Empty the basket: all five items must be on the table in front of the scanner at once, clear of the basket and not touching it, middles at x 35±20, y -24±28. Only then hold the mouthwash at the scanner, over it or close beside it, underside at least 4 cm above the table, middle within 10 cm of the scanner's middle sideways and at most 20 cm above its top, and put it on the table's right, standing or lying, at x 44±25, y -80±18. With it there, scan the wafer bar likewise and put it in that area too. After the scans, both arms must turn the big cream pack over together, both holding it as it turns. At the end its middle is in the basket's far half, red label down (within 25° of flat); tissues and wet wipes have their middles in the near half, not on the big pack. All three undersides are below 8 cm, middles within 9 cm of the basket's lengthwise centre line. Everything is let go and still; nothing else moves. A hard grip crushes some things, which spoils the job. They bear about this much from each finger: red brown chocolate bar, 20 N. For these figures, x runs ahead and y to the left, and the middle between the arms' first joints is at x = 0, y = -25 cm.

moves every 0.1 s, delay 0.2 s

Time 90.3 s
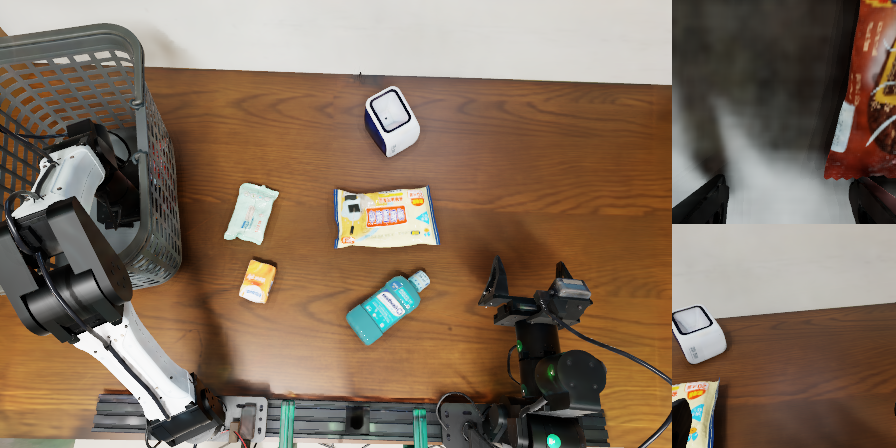C569 R578659294509510599600502491097 L406699326499600498598501520056

L489503508
L488503508
L487503507
L486503509
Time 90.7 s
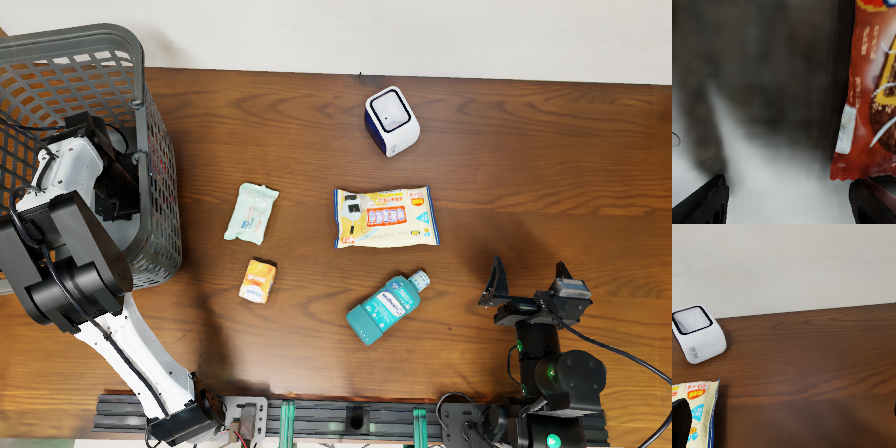C569 R578659294509510599600502491097 L405699329499600497598501519056

L485503509
L487503509
L488503507503500500500
L491503503
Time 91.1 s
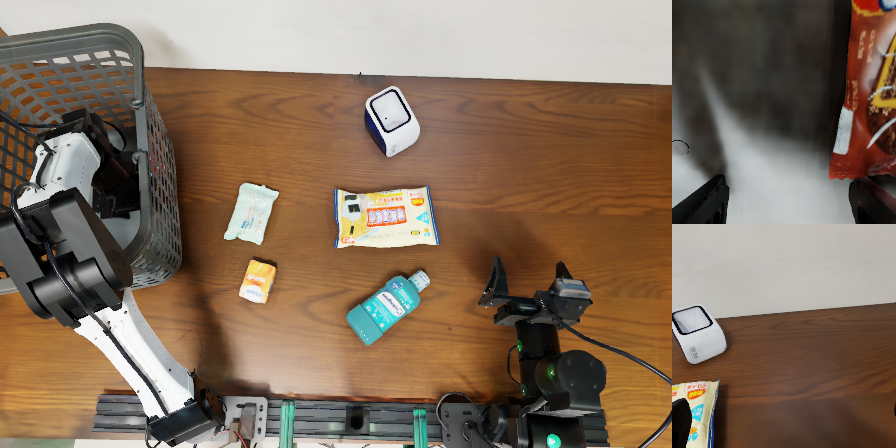C569 R578659294509510599600502491097 L403699330500600496598501519056

L492503503
L492503502
L492503502
L494503501
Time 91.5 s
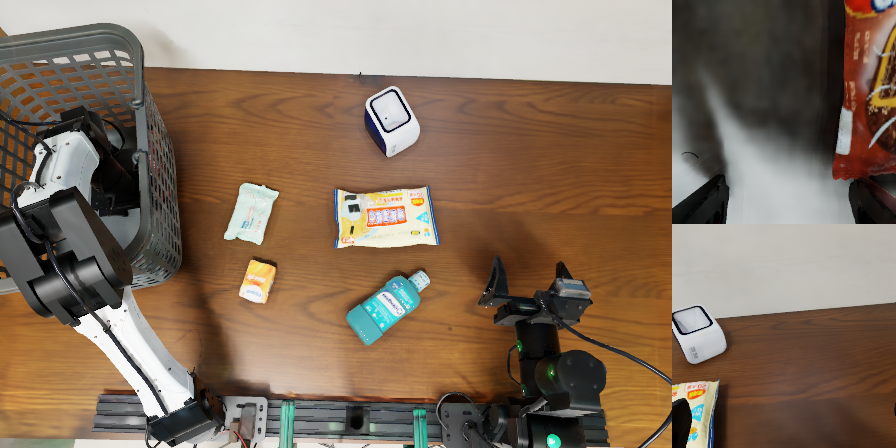C569 R578659294509510599600502491097 L403699331499600497598501519056

L497503500
L499503500
L500503500
L500503499
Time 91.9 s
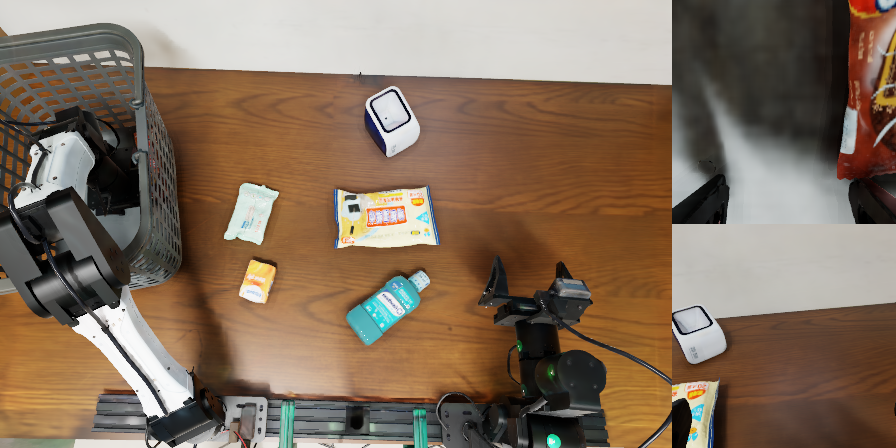C569 R578659294509510599600502491097 L401699332499600498598501518056

L500503499
L501503499
L501503499
L501503499
L500503499
L501503499
L501503499
L502481503502500499500
L504460507505501499500
L505457523513501499500
L507461536520502499500
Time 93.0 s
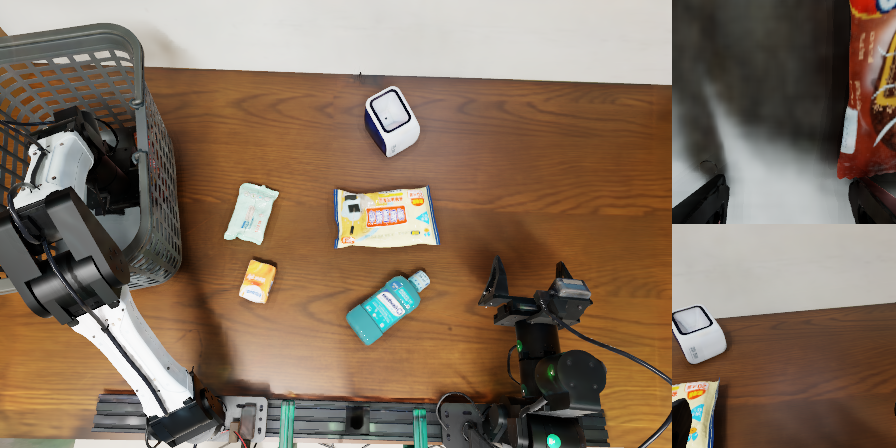C569 R578659294509510599600502491097 L401698331500600498598500518056

L509466531518502500500
L511465529517502499500
L512463528516502500500
L511462528516502500500
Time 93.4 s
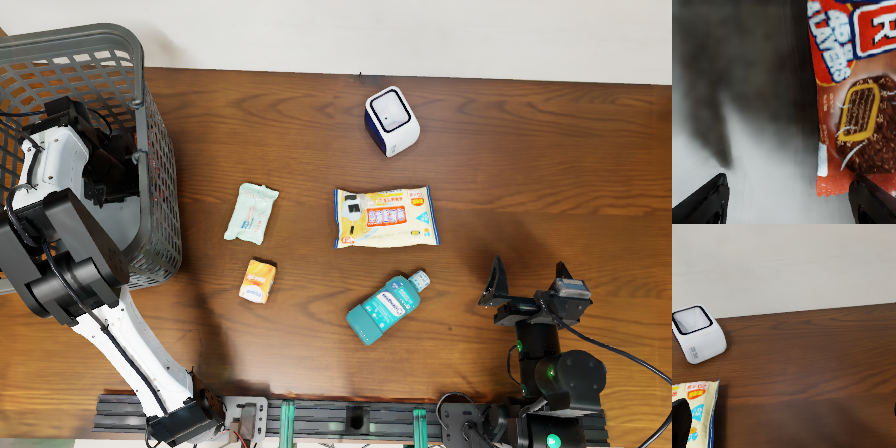C569 R578659294509510599600502491097 L401696338503600509598496518056

L512462526515502500500
L512462522513502501500
L512463520512502501500
L512463520512501501500
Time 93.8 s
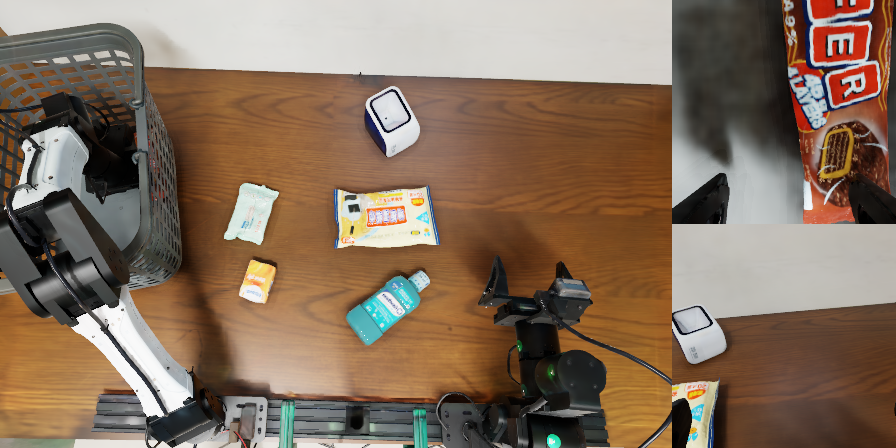C569 R578659294509510599600502491097 L401695344505598518598492517056

L512462520512501501500
L512462519512501501500
L512462518512501501500
L512463516511501501500
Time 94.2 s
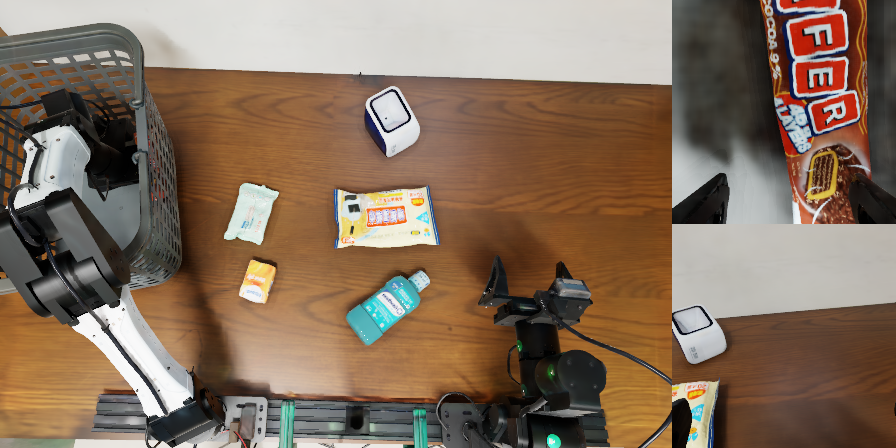C569 R578659294509510599600502491097 L402694347506597523598491515056

L512464512509501501500
L512465509507501501500
L512465508507500501500
L512465508507500501500
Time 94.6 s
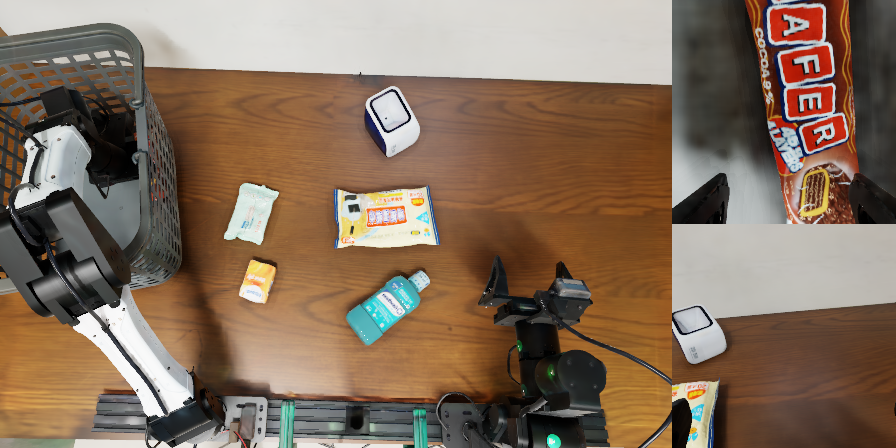C569 R578659294509510599600502491097 L402694350506596527598490514056

L511465508507500501500
L511465508507501502500
L509469507506501502500
L506478503504500501500
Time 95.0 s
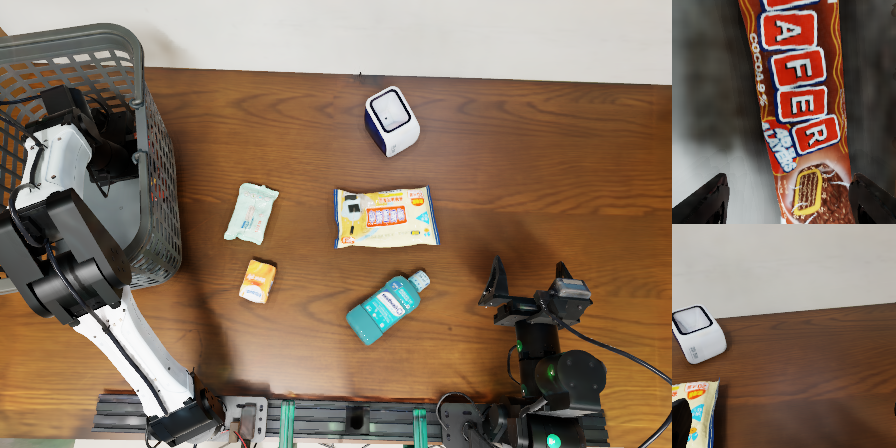C569 R578659294509510599600502491097 L403693350506596528598489515056

L502490500
L500499498
L500502498
L500502499
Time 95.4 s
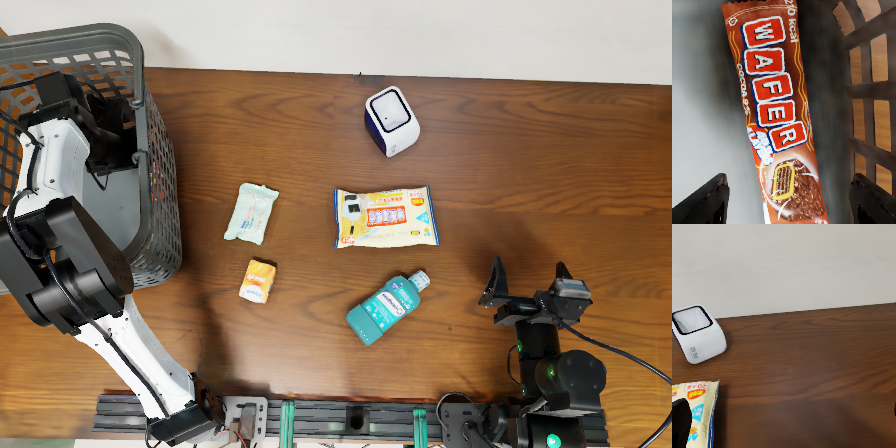C569 R578659294509510599600502491097 L405684352505594534599490513056

L499502499
L499502499
L500502499
L499502499
L500502499
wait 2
L499512502500497500500
L498521504500494500500
L499527504499492500500
L500529502497492499500
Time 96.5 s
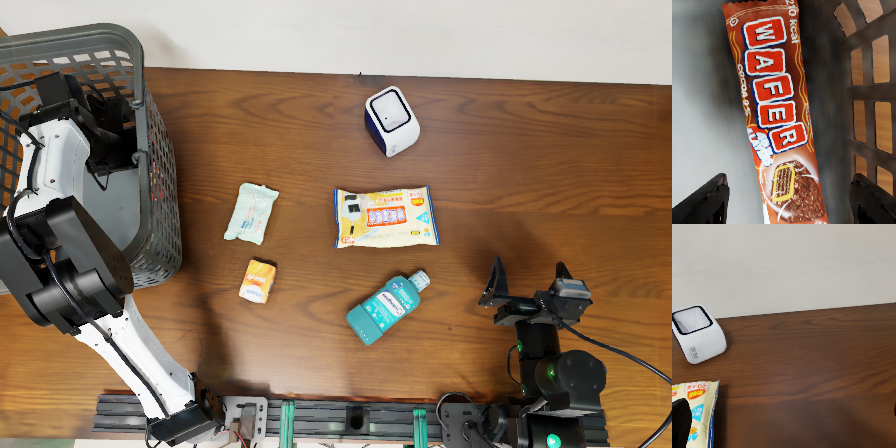C569 R578659294509510599600502491097 L405685353504594535598490514056

L501531501496493499500
L500532500495494499500
L500534498494495499500
L500533497494496500500
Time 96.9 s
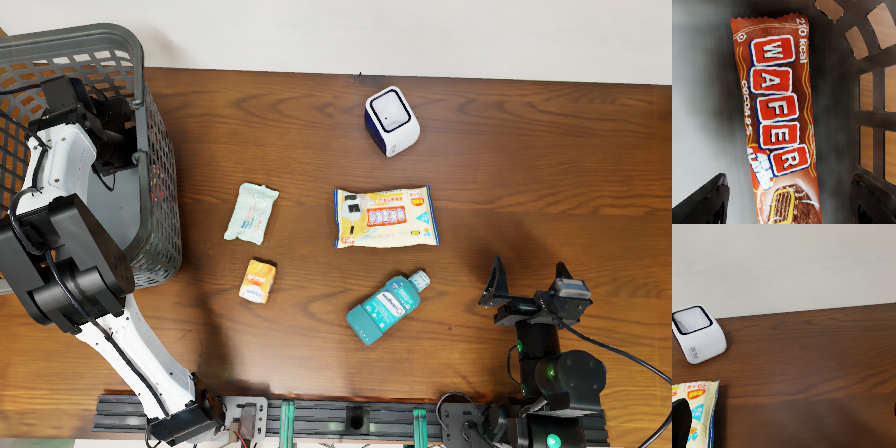C569 R578659294509510599600502491097 L404687355503592539597489520056

L501531498495497500500
L501530497495498500500
L501530497495499500500
L501528496495499500500
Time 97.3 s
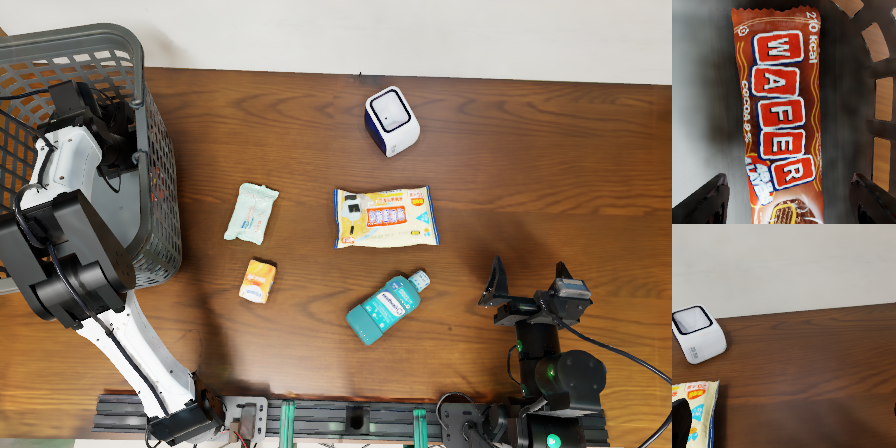C569 R578659294509510599600502491097 L404691356502592538596488524056

L501525496495499500500
L501523496495499500495
L501522496495500501495
L501522496495500501494
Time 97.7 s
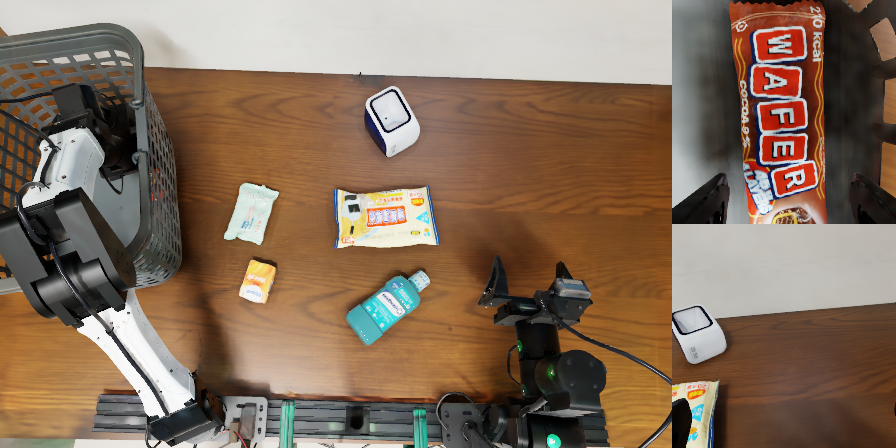C569 R578659294509510599600502491097 L404692356502593538596488524056

L501522496495500501494
L501519496496500500494
L500511497498500500494
L499503500499500500494
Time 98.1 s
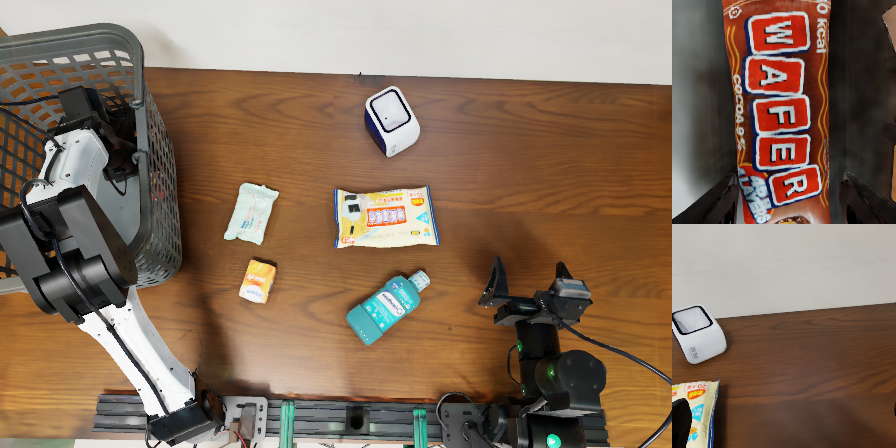C569 R578659294509510599600502491097 L405696355502594535596489524046

L499500500500500500495
L499499501500500500495
hold
L500500501500500500507
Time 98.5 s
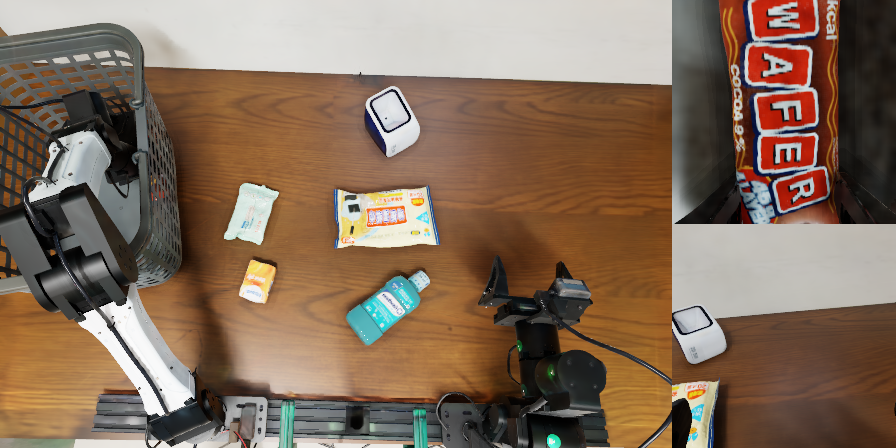C569 R578659294509510599600502491097 L405698355502594534596489524042

L499500501
hold
hold
hold
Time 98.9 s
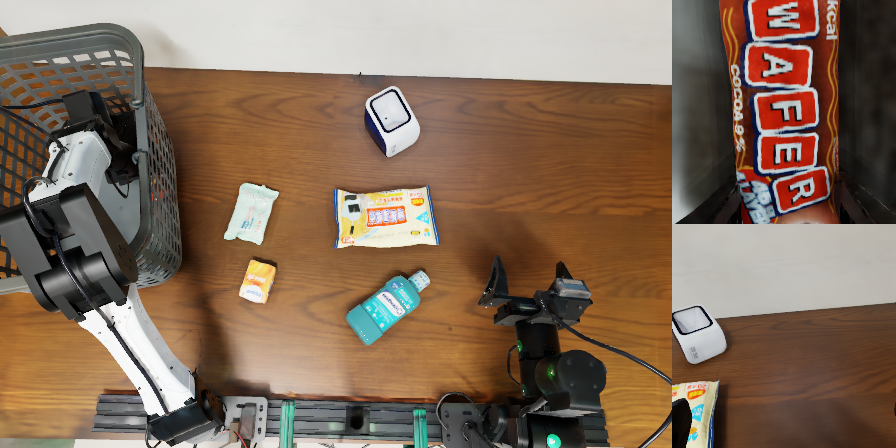C569 R578659294509510599600502491097 L405698355502594534596489524042

L500476495
L500453489
L499431483502502501500
L497411483507503504500
L492418497512503506500
L490414495513503507500
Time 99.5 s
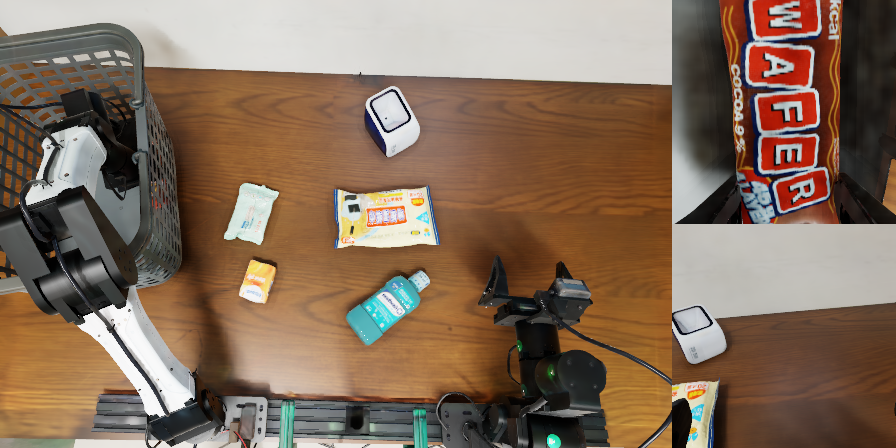C569 R578659294509510599600502491097 L408693347506597523596488525042

L493417485510504505500
L498413475509505504500
L495426487512504505500
L498423487513504505500
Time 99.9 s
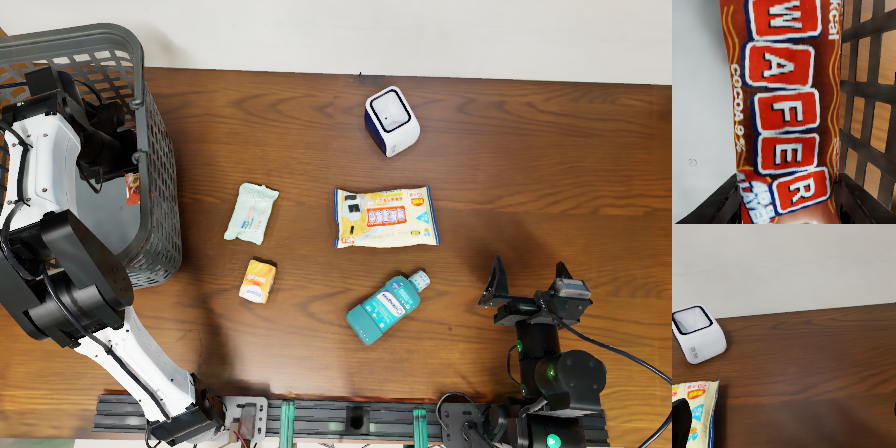C569 R578659294509510599600502491097 L408675342505597524597489522042

L505422479511505504500
L509416472511506504500
L505428483513505505500
L510427481515506505500
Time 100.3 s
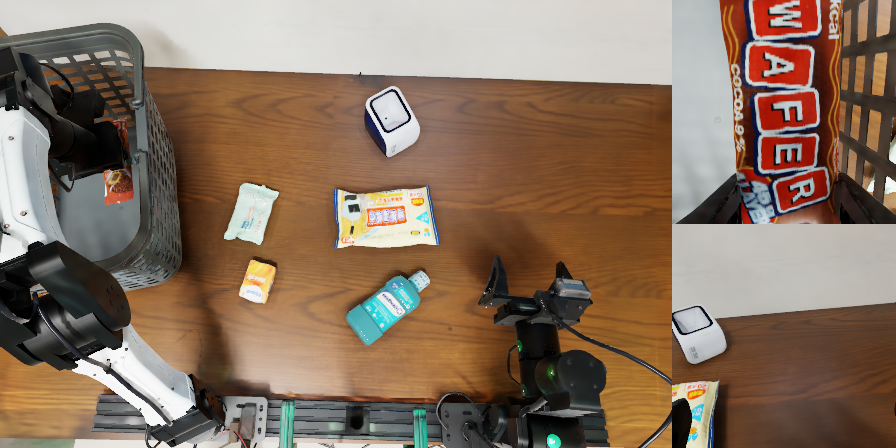C569 R578659294509510599600502491097 L408658335504597526598491519042

L516429473512507504500
L528426466512509504500
L535421467515510506500
L528439477514508505500
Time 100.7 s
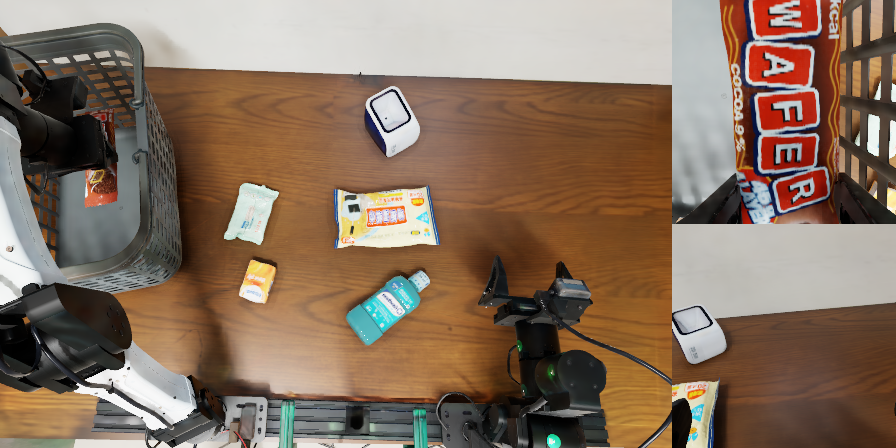C569 R578659294509510599600502491097 L411644329504596528599492515042

L531454483513508504500
L535468484509509502500
L543472480507510501500
L547477477506510501500
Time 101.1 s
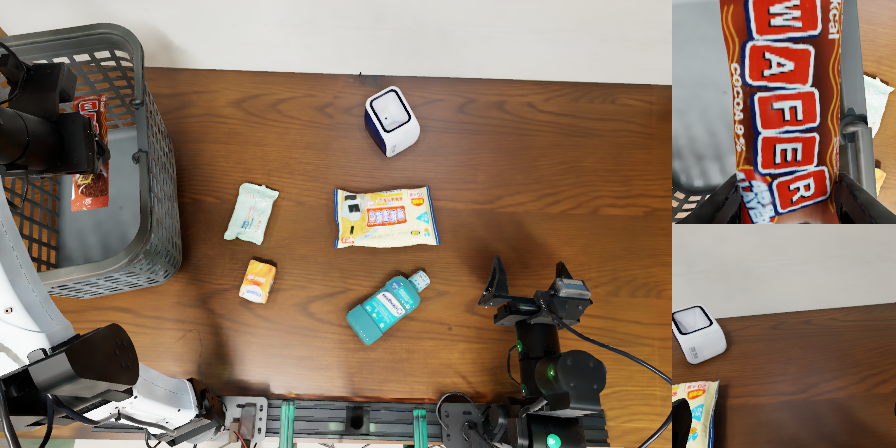C569 R578659294509510599600502491097 L418627321501593537600495508042

L547483477506509501500
L546489478505508501500
L543496480504508501500
L540501481504507501500
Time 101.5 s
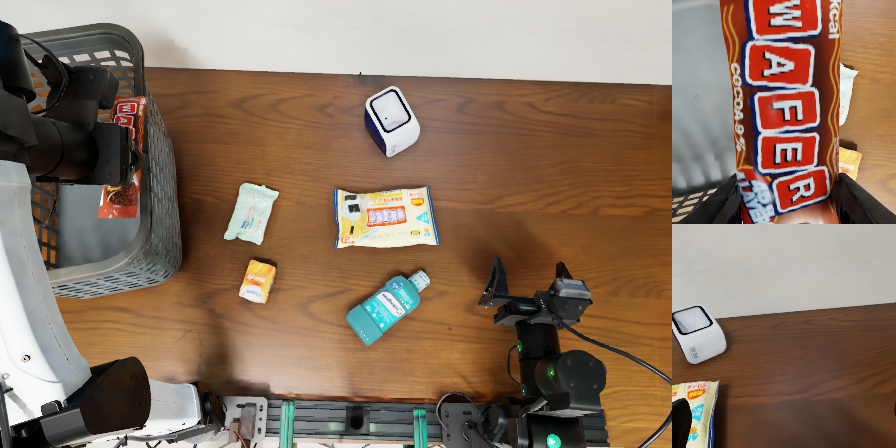C569 R578659294509510599600502491097 L434622316506592539600496494042

L538505481503507501500
L535510481503507501500
L532515481503507501500
L529519480502507501500
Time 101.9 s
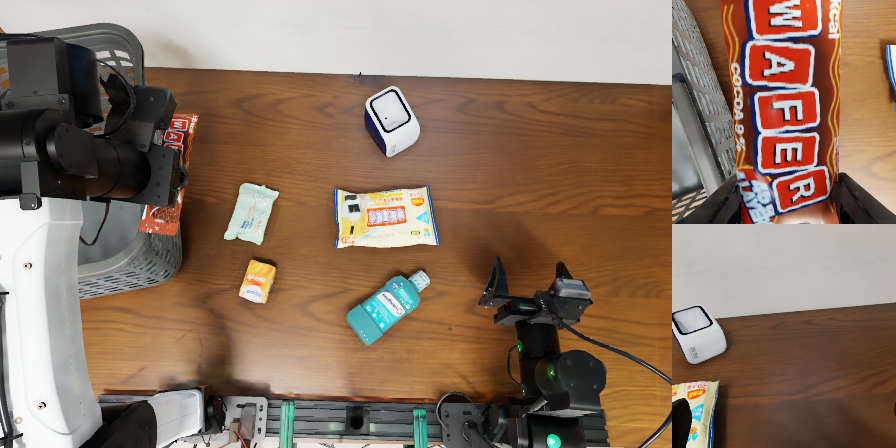C569 R578659294509510599600502491097 L448626312510592538598497482042

L526522480501507501500
L524524481501507501500
L522525482502507501500
L521526481502507500500
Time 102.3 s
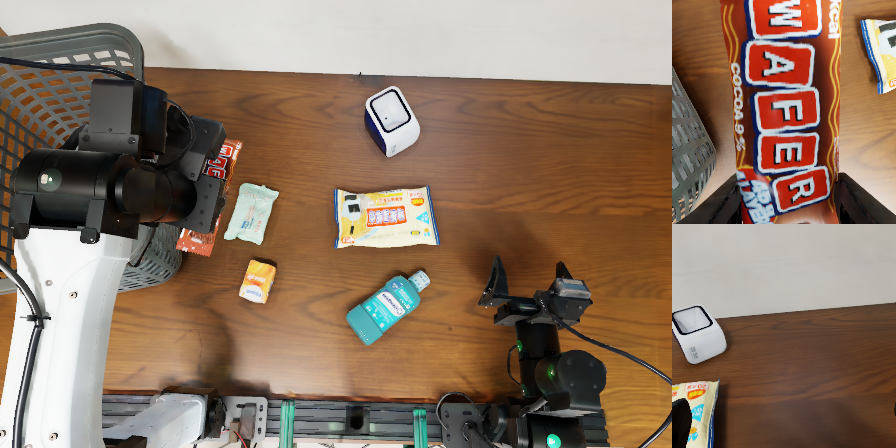C569 R578659294509510599600502491097 L457634308512592536596498472042

L520527481502507500500
L519527481501507500500
L519528481501507500500
L518529481502507500500
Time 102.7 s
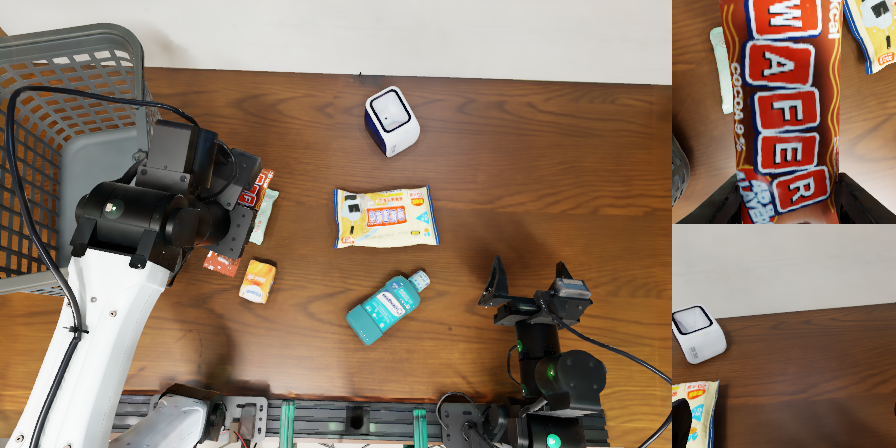C569 R578659294509510599600502491097 L466647303515593532592498462042

L518528481502507500500
L517529481502507500500
L517529482502507500500
L516530481501507500500
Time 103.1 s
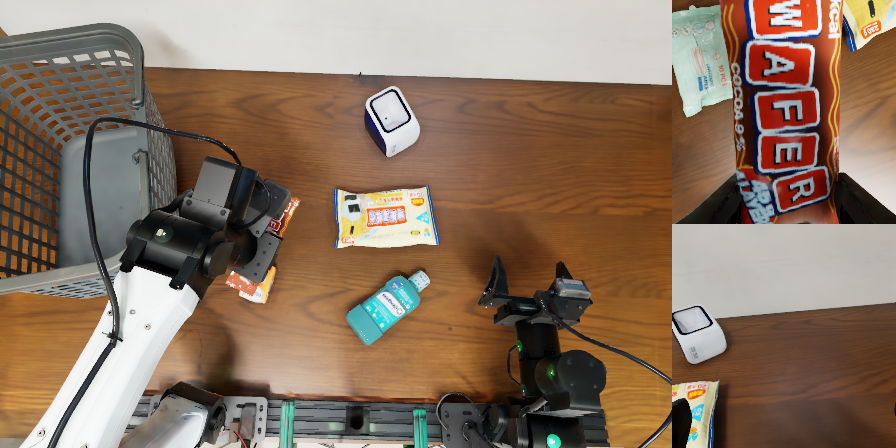C569 R578659294509510599600502491097 L473659298517594529588499452042

L516530481501507500500
L515530482502507499500
L515529481502507499500
L515530481502507499500
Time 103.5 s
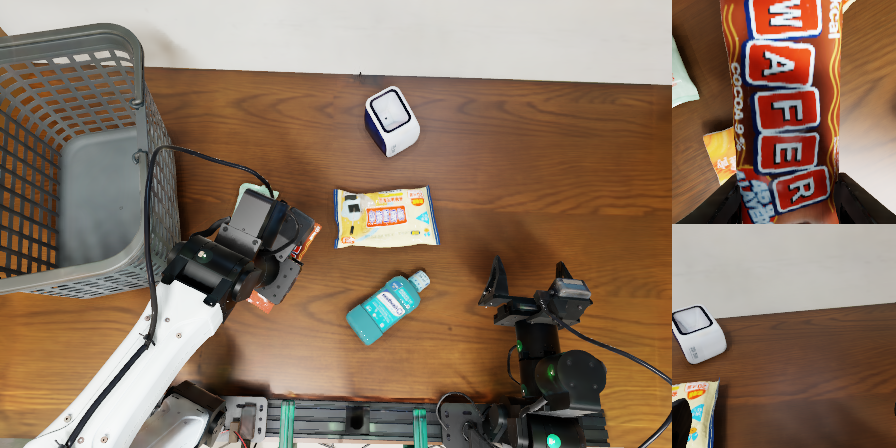C569 R578659294509510599600502491097 L480671293519595526582499443042

L515530481502507499500
L514531481501507499500
L513533481501507500500
L512534481500506500500
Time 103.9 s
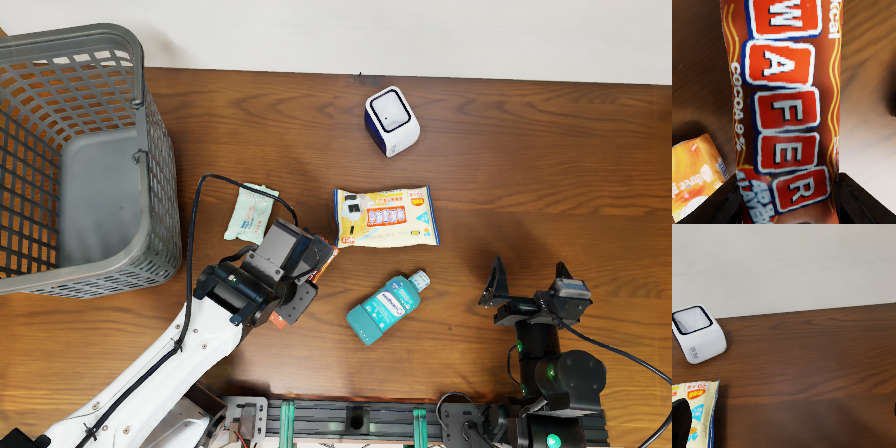C569 R578659294509510599600502491097 L486682288522594525576500435042

L509531482499505501500
L506524485499504501500
L503520491
L500517494
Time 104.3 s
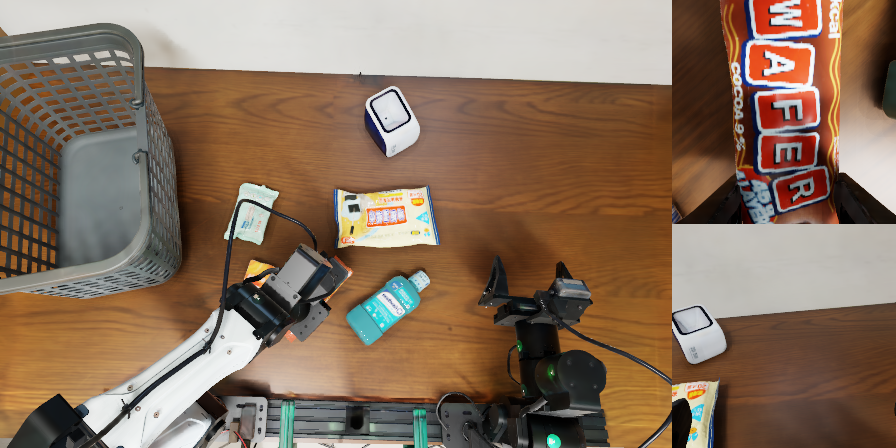C569 R578659294509510599600502491097 L491693282523595522570500428042

L498516495
L497513495
L498511496
L498509497
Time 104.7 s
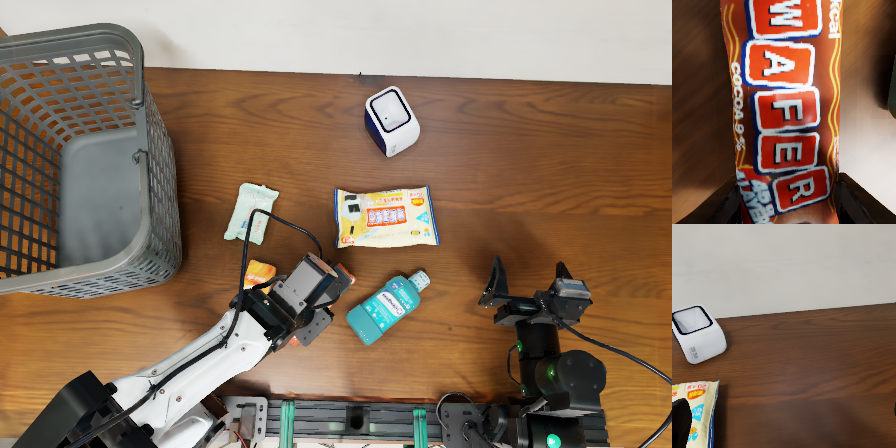C569 R578659294509510599600502491097 L492699281523595522568500427042

L498509497
L498508496
L497506496
L497504496
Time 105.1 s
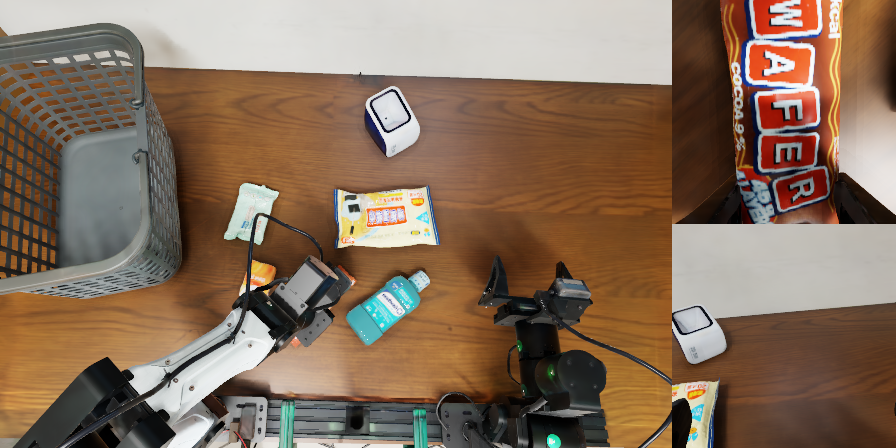C569 R578659294509510599600502491097 L492703281523595522569500427042

L498502497501500499518
L498502497501500499518
L498501497501500499510
L497501496
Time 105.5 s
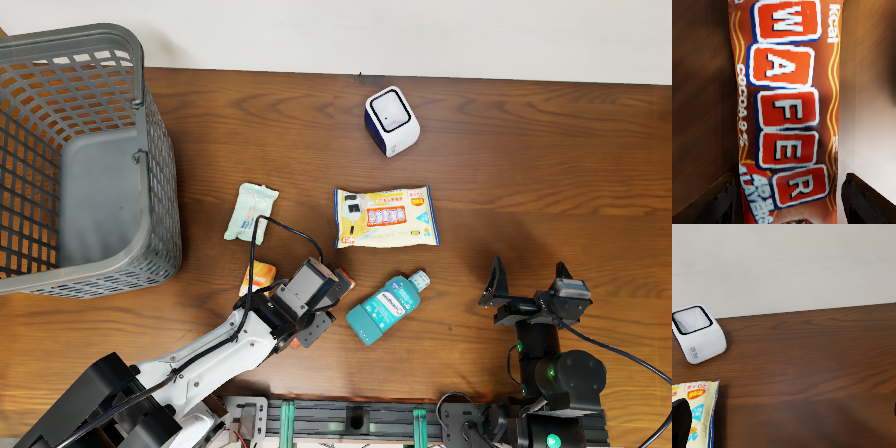C569 R578659294509510599600502491097 L492704281523595522569500427049

L497501496
L498501497
L499499498
L500497500
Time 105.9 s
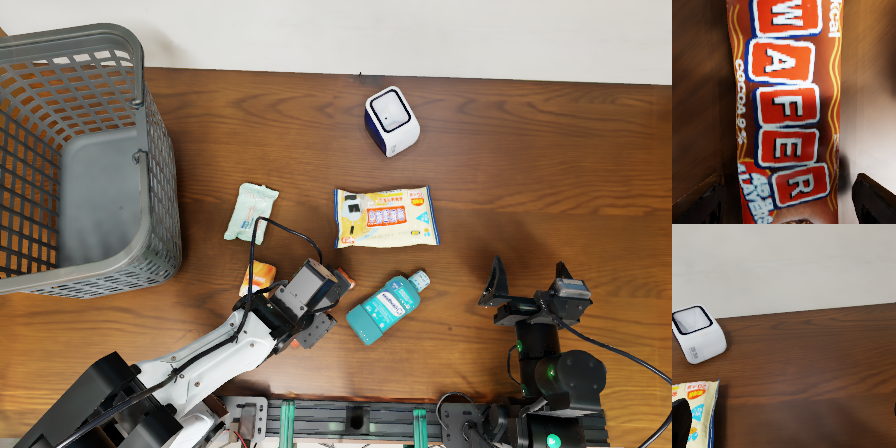C569 R578659294509510599600502491097 L491704280523595522569500427059

L501497501
L502497501
L501498501
hold
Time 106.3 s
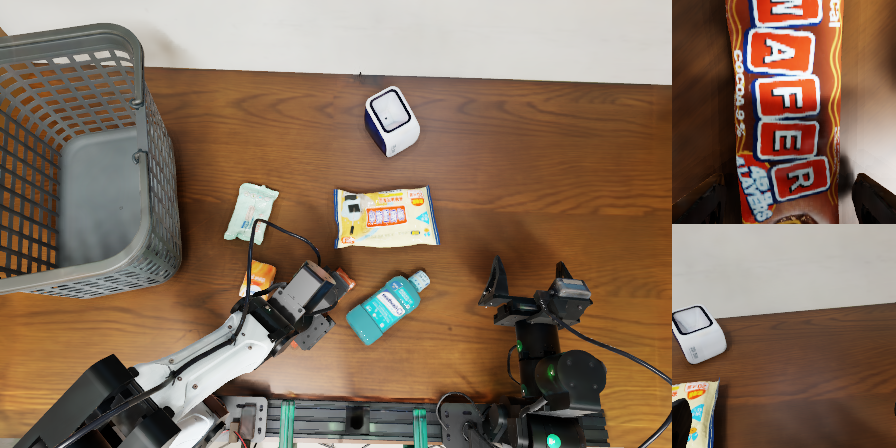C569 R578659294509510599600502491097 L491704280523595522569500427059

hold
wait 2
R497503500496501503500 L498485498
R495506500491502505500 L496471496
R495507500488503507500 L498457499
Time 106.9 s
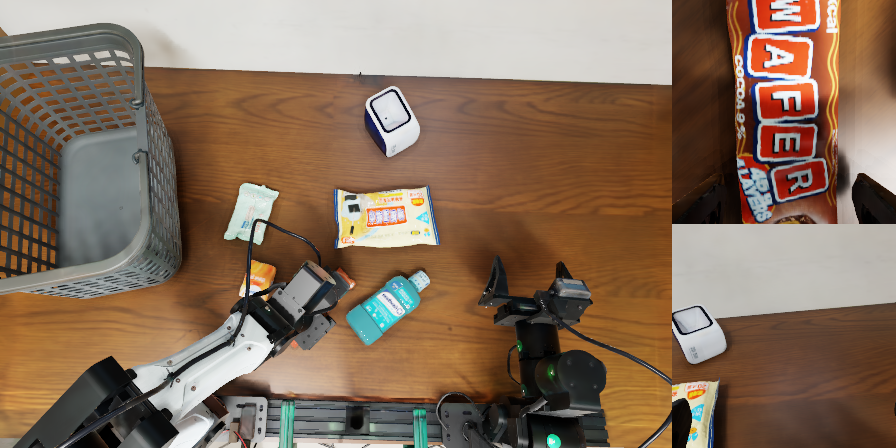C569 R578660294509510599600502491097 L491704280523595522568500427059

R499497500493505506500 L505460508504500497500
R498497500491506508500 L500464514503496497500
R494502499486507510500 L489469513499491500500
R491505498483509512500 L478477519496485502512
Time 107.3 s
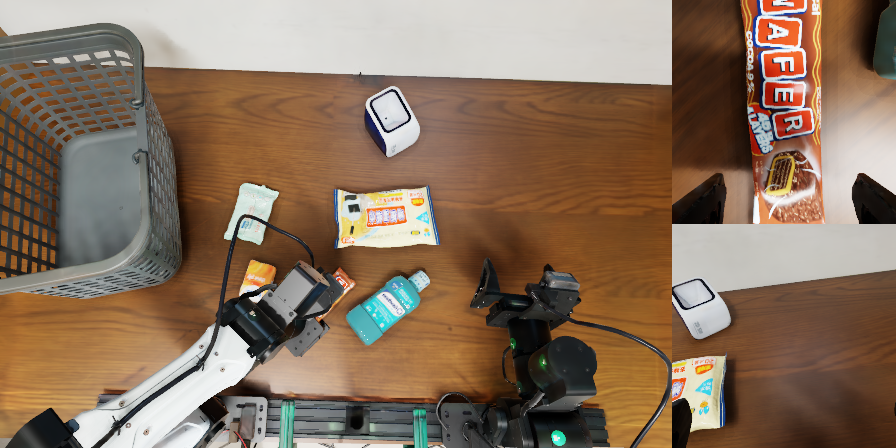C569 R575664294508524597599506491097 L488694277522595521569500427059

R490504498483512513500 L473485526496480502512
R490503498483514513500 L468493527494478503520
R489503499484516513500 L466499524492477504515
R485503499485517513500 L465500524492477504507
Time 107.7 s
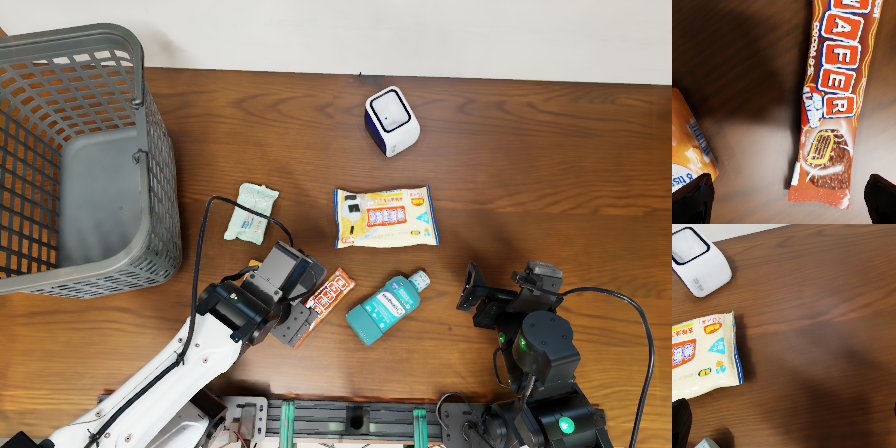C569 R569670293507548588598512486097 L480689281515597519580499440074

R482503498485517513500 L464499525492477504500
R479504498485518513500 L468499522494480504500
R476503498485519513500 L474498519495484504500
R472504497485519513500 L485498513497490503500
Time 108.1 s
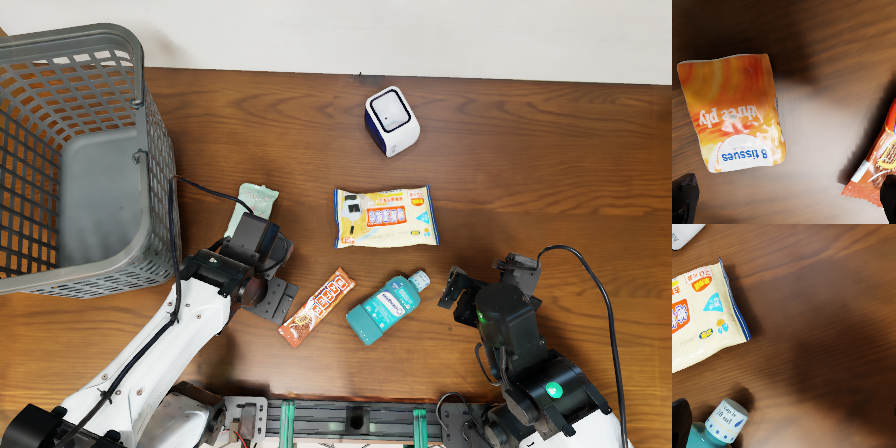C569 R562675291510569572595515472097 L468690287506599512592498462084

R469505496486520512500 L492497510499494502500
R465507494485520512500 L496497507500497501500
R462508492485520512500 L496497507
R459509490484520512500 L497497507
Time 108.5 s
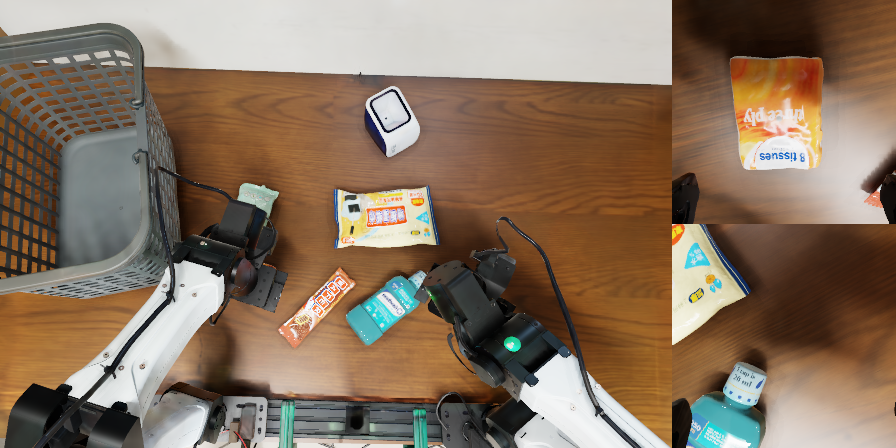C569 R555679288514583554589513456097 L464690290503600509595500470084

R457510488483520512500 L497497507
R458509488484519511500 L498498505
R462508489486517509500 L498499503
R468506490488515508500
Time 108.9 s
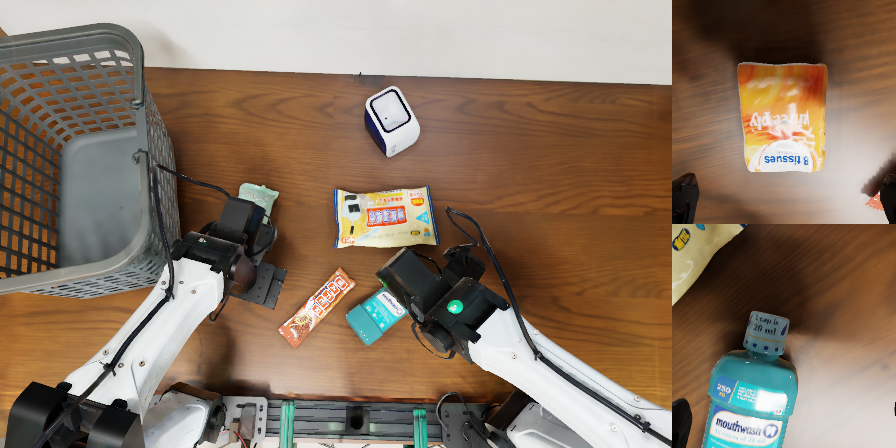C569 R542684285515594532578508438097 L464689291503600509596500472084

R474505491490512506500
R478504492491510505500
R481503493493508504500
R484502494494506503500
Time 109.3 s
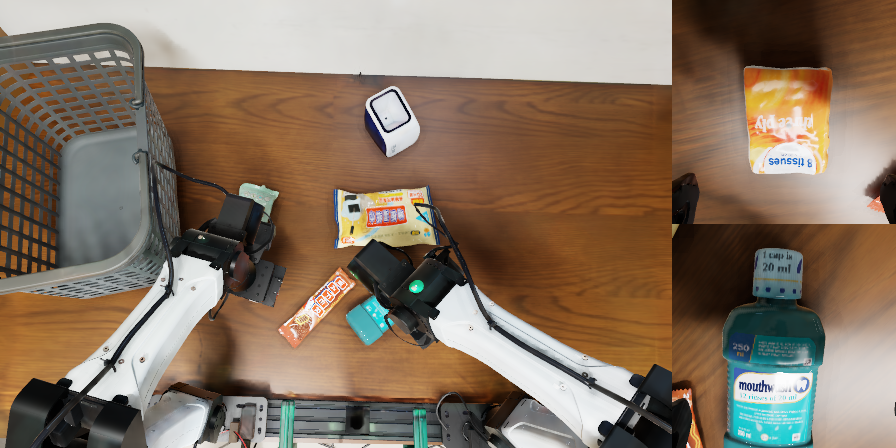C569 R533686283512597519569505428097 L463689291502600509596500472084

R486501495495505502500
R487501496495504502500
R488501496496504501500
R488501496496504501500
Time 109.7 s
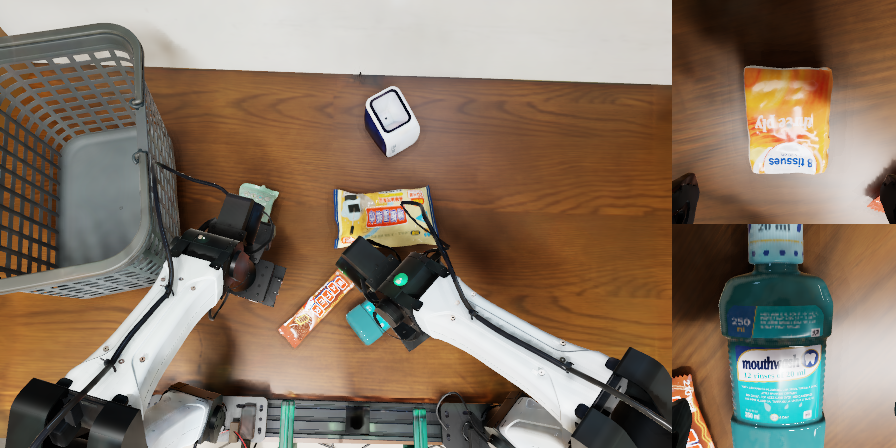C569 R529688281510599511564502423097 L463689291502600509596500472084

R490501497497503501500
R493500498498502501500
R496499498
R496498499
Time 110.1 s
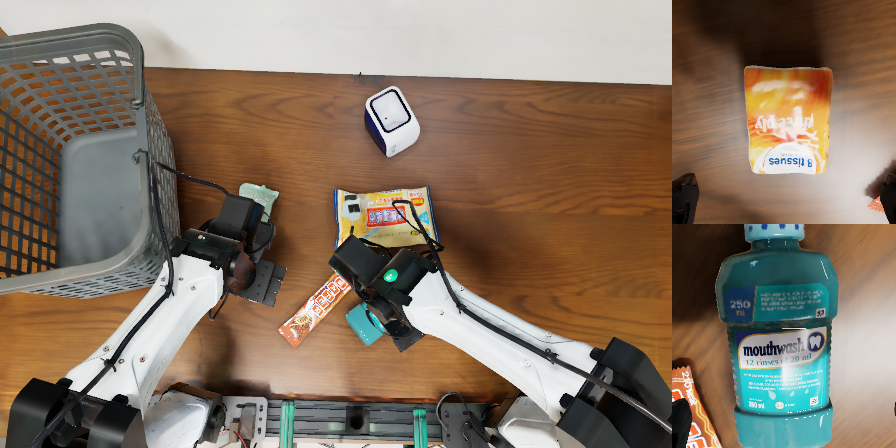C569 R526689280509599507561500421097 L463689291502600509596500472084

R497498500
R497498500
R497499500
hold
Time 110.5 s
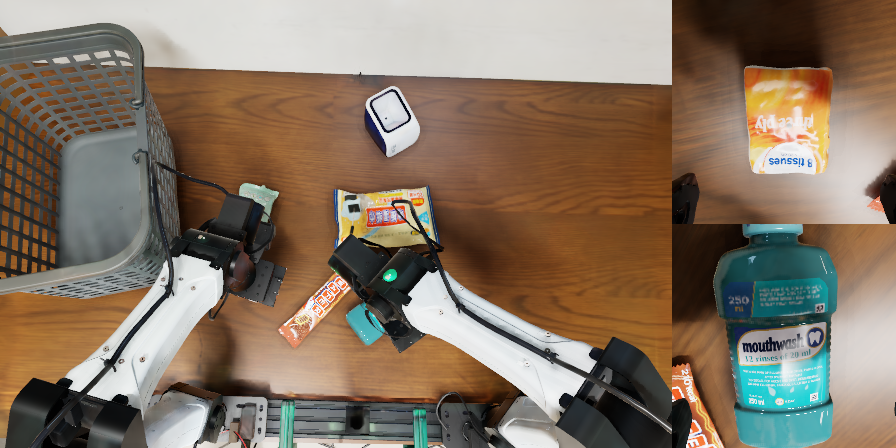C569 R525688280509599506560499420097 L463689291502600509596500472084

hold
hold
hold
R500513502 L500512503500499500500
